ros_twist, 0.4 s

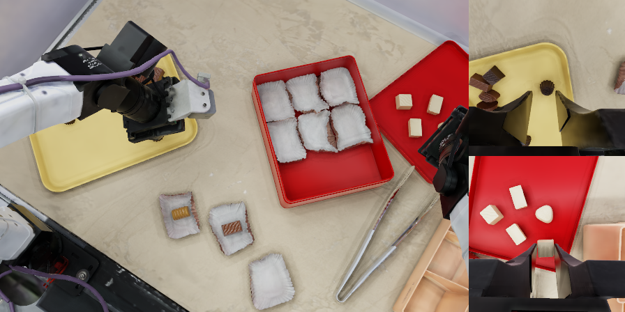R 532 -209 45, 69 -8 -72, -10 -99 1, 26. L 292 256 44, 25 -26 -93, -77 -64 -3, 39. Camera 153 -2 751, 22 14 -96, 53 -85 0

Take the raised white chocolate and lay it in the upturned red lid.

right_twist: {linear: {x: -0.001, y: 0.000, z: -0.017}, angular: {x: 0.00, y: 0.00, z: 0.00}}
right_gripper: {position: 0.016}
left_twist: {linear: {x: -0.007, y: 0.000, z: -0.019}, angular: {x: 0.02, y: 0.07, z: 0.00}}
left_gripper: {position: 0.039}
